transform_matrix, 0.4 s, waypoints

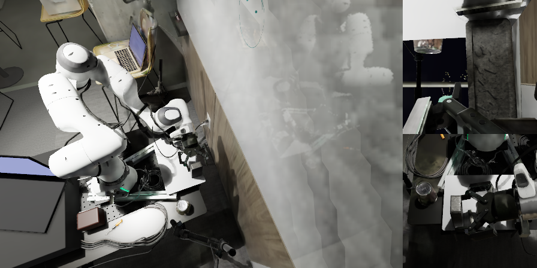R 368 -100 133, 0 -91 -41, 100 0 0, 87. Camera 277 -404 1019, 17 47 -87, 94 -33 0
matrix: 0.000 1.000 -0.003 0.368 0.408 -0.003 -0.913 -0.100 -0.913 -0.001 -0.408 0.133; gripper: 0.087

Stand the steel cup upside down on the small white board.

matrix: 0.011 1.000 -0.022 0.357 0.722 -0.023 -0.691 -0.104 -0.692 -0.008 -0.722 0.200; gripper: 0.088
